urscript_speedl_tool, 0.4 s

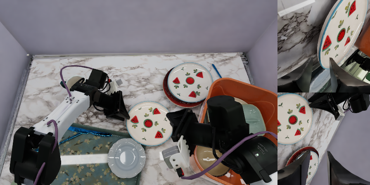R 97 530 171, -74 61 29, -44 -76 48, 31. L -59 730 259, 69 73 1, 73 -69 -1, 32. Camera 772, 0 89 45, 100 0 0

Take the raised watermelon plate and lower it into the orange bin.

speedl(in_tool([0.000, 0.000, 0.000, 0.00, 0.00, 0.00]), a=5) # right
rq_move(165) # right
speedl(in_tool([-0.001, -0.001, 0.018, 0.00, 0.01, 0.00]), a=5) # left
rq_move(166) # left
